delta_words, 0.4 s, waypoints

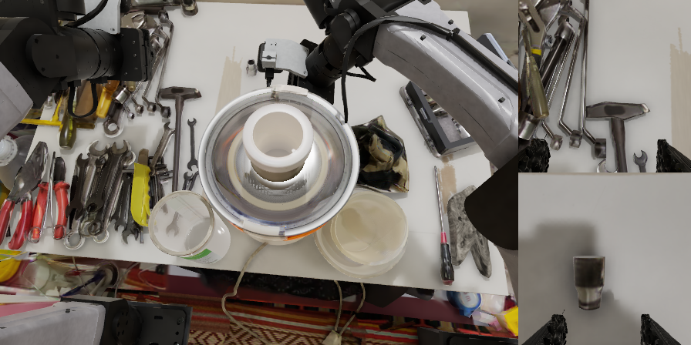R 36 527 329, -43 90 7, 11 -2 99, 39. L -213 414 340, 6 78 62, 100 0 -9, 56. Camera 600, -4 94 33, 100 4 0

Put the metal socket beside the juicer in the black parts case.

R left 10 down 3 near 7 tipnear 1 ccw 1 tipleft 1 open 1 L right 0 open 1
